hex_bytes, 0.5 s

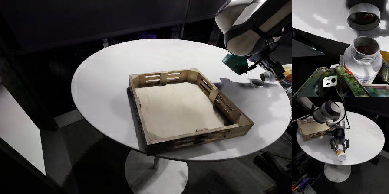R 512 272 479, 77 62 -15, 10 11 99, 56. Camera 324, 1 64 77, 100 -2 0

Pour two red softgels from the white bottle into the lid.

8038007FEAC4814666D32
